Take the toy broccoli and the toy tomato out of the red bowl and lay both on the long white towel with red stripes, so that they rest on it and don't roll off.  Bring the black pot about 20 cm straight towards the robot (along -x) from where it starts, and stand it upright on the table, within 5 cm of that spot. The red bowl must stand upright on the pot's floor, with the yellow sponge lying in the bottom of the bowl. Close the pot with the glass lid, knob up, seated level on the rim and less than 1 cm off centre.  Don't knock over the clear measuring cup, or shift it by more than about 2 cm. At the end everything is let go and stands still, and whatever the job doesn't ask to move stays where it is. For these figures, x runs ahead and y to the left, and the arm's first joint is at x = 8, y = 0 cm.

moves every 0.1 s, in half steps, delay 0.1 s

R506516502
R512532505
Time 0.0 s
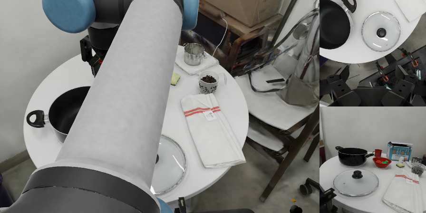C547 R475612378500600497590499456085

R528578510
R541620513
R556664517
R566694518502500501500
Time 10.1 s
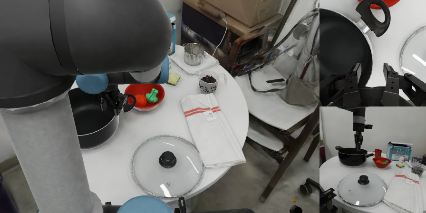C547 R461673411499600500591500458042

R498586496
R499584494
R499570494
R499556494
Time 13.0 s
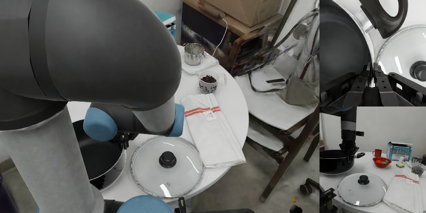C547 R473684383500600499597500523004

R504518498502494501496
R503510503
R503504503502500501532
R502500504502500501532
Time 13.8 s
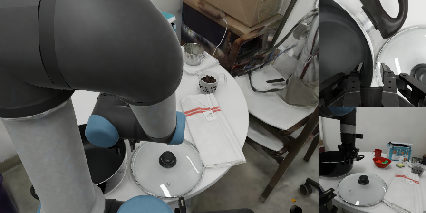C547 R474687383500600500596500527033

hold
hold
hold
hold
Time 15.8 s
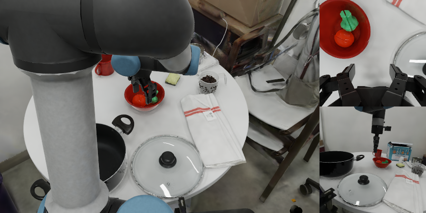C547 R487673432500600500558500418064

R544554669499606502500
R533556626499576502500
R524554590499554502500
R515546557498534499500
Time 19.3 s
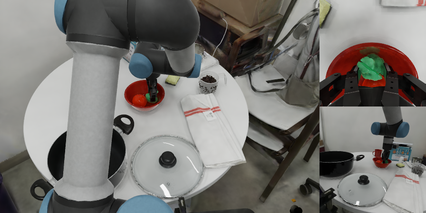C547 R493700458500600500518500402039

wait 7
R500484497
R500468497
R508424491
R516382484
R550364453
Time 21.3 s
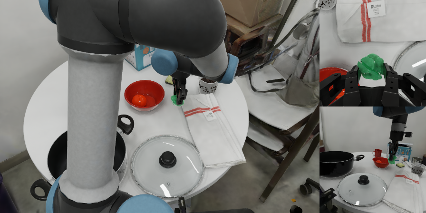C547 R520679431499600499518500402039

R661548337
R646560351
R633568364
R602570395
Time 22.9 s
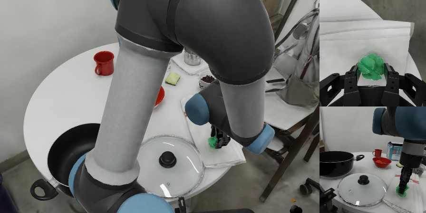C547 R551698400499600500518500402050

hold
hold
hold
hold
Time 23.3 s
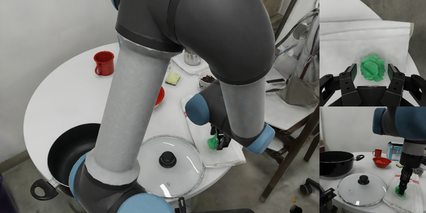C547 R551698400499600500518500402057

hold
hold
R500486500
R500472500
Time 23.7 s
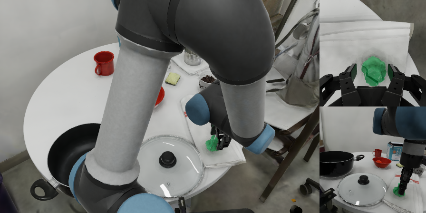C547 R551698400499600500518500402058

R489438507
R479406516
R445394545
R410392571
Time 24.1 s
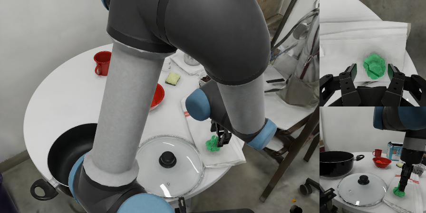C547 R550692400499600500518500402058

R376408597
R354424613
R338442623501500498512
R330456630501500498512
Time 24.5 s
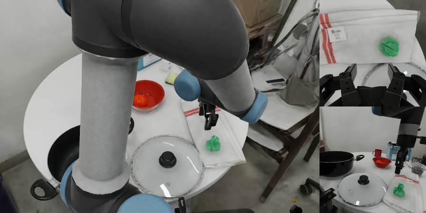C547 R538681410499600500518500402058

R326470631501500498512
R325482633500500500512
R322494633
R322504633
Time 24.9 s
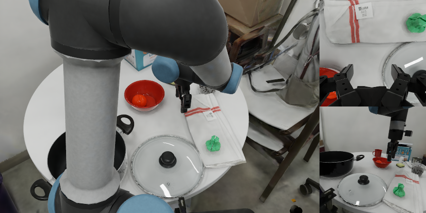C547 R518677426500600500518500402070

R323516632
R323524632
R341536617
R358542603
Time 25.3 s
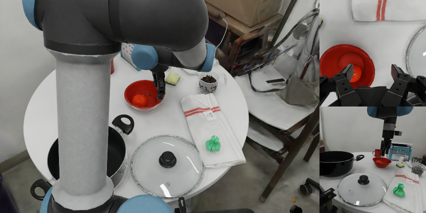C547 R498678442500600500518500402070

R393544575
R424540551
R450534532
R469528519
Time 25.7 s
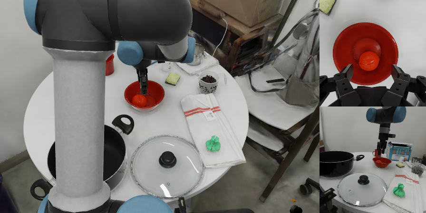C547 R484683453500600500518500402070

R481520510
R488512505
R492506504
R493504502
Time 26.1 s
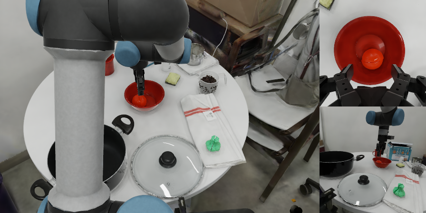C547 R482686454500600500518500402070

R496502502
hold
hold
hold
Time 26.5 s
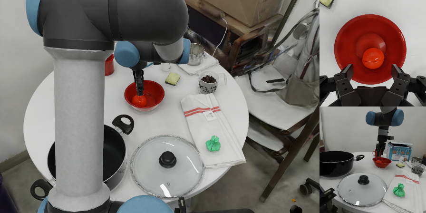C547 R481686454499600500518500402070

hold
R503512497500492500500
R507524495500486500500
R508554494500472500500
R509580492500462500500
R508588494498466499500
R505588494498474499500
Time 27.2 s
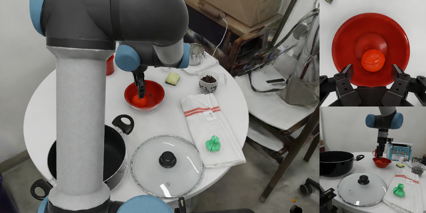C547 R481691454499600500528500404070

R505574494498486499500
R504560495498492499500
R504542495
R504528495
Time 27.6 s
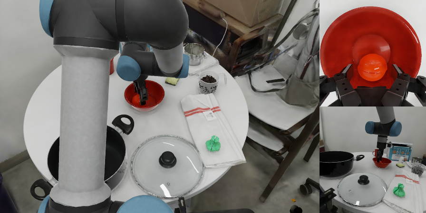C547 R481700454500600500535500406070

R502516494500500500460
R502508494500500500460
R502504494500500500460
R503502497
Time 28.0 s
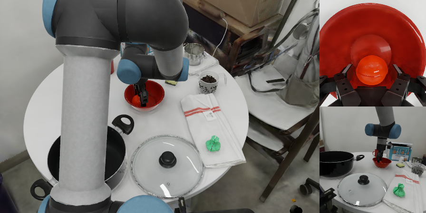C547 R482703454500600500536500407063

R501500498500500500460
R501498498500500500460
R501498498500500500460
R501484498499500502460
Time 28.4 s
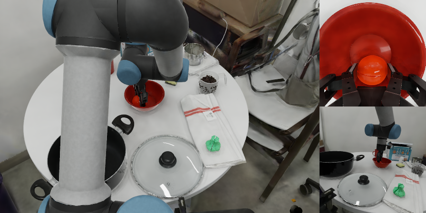C547 R482703454500600500536500407052

R503468497
R520428491
R537390484
R581378465
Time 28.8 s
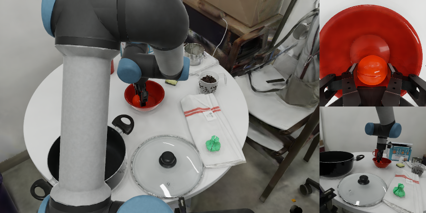C547 R482700453500600500536500407052

R620376449
R657400433
R682426422
R695456415
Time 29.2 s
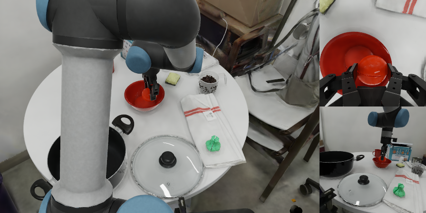C547 R495687448499600499536500407052

R702480410
R702506410
R703524411
R687542418
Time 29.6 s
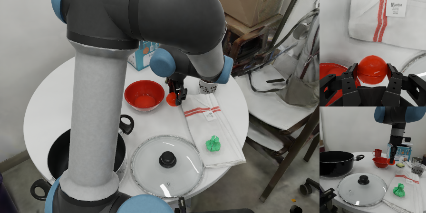C547 R519685437499600499536500407052

R671554426
R631562442
R597566458
R560560474
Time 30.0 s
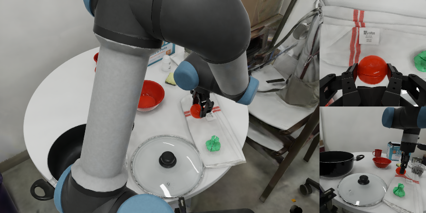C547 R539692428499600500536500407052

R536552485
R518540494
R508530496
R504518498
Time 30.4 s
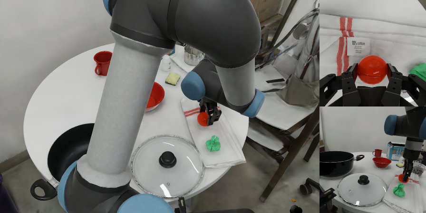C547 R545698426499600500536500407052

R503510500
R502504501501500498518
R502500501501500498518
R502498501501502498518
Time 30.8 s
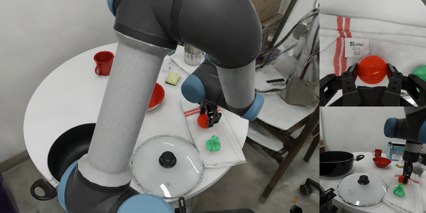C547 R545700426499600500536500407052

R502496501500502500518
R502496501500500500515
hold
R500496503
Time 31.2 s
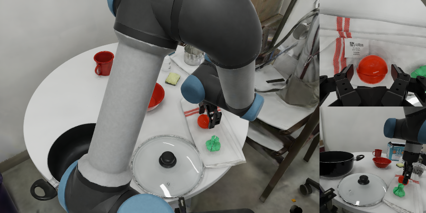C547 R545701426500600500536500407070

R500496503
R500496503
R500496503
hold
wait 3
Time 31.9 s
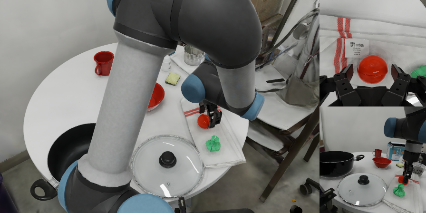C547 R545700426500600500536500407070

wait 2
R500486500
R500468500
R493440515500494500500
R486416533500486500500
R465408577500472500500
R446408619500460500500
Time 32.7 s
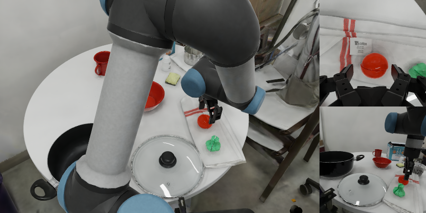C547 R544694428500600500538500408070

R428422656500446500500
R418434681500436500500
R411452696500430500500
R405466702498426499500
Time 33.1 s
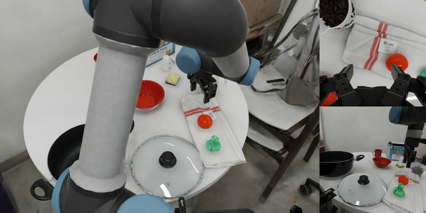C547 R537684445500600500556500417070

R402484707497426500500
R400496708497426500500
R407514693497434500500
R415530679499444502500
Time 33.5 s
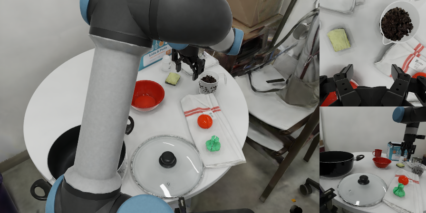C547 R526680470500600500579500438070

R435540635500458500500
R452546598500472500500
R469544560500482500500
R482540534497490500500
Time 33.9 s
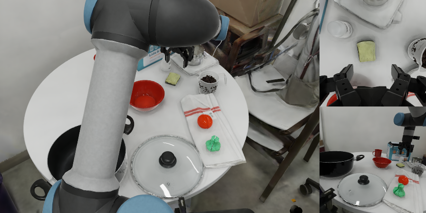C547 R518683488500600501589500455070

R489532517497494500500
R495524506
R499518502
R498514499
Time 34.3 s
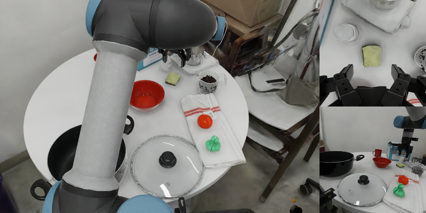C547 R516686491500600500591500458070

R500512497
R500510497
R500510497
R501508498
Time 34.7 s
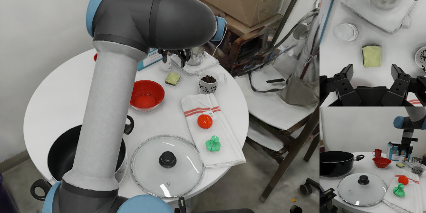C547 R516686491500600500591500458070

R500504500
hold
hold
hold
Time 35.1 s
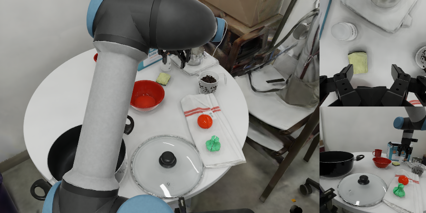C547 R516687491500600499591500458070

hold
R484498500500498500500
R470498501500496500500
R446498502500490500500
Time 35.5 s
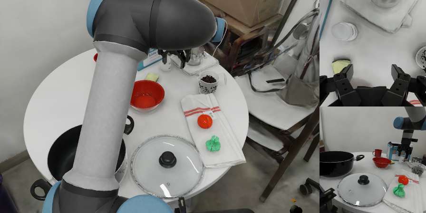C547 R515687491500600499591500458070

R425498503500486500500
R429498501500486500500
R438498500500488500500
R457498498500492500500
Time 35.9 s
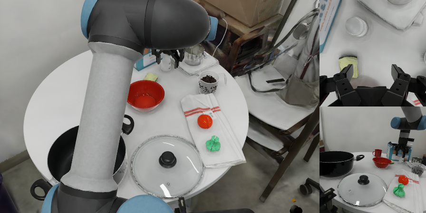C547 R508687491500600499593500462070

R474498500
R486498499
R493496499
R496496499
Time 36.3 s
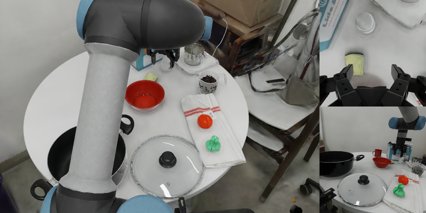C547 R504688491500600499594500465070

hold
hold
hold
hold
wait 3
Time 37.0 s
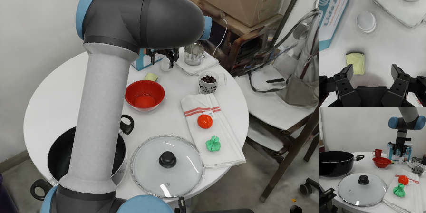C547 R504687491500600499594500465070

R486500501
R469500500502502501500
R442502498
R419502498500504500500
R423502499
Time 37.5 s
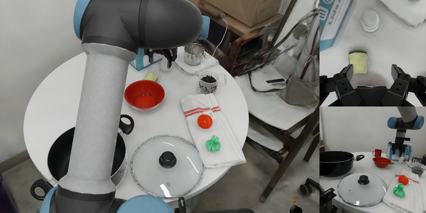C547 R501687491500600500594500465070

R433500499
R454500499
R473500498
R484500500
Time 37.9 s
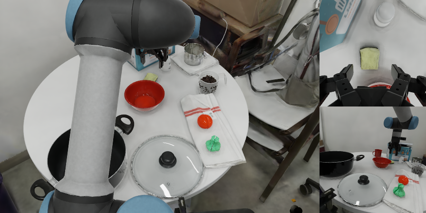C547 R492687491500600500593500464070

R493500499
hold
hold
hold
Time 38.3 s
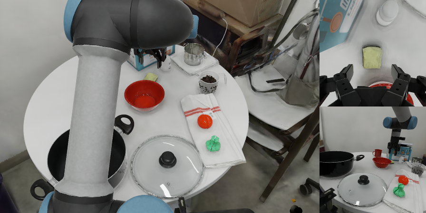C547 R491687491500600499593500464070

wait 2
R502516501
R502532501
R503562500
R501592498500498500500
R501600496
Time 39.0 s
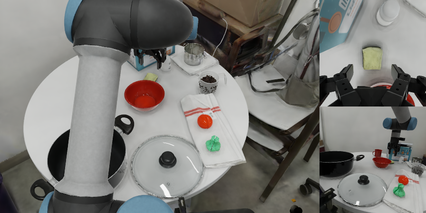C547 R491689491500600500593500463070

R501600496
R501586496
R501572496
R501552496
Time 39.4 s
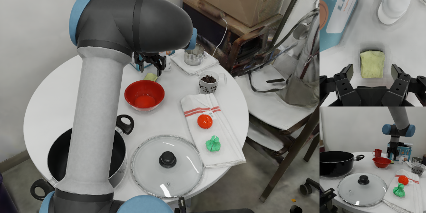C547 R491700491500600500593500464070

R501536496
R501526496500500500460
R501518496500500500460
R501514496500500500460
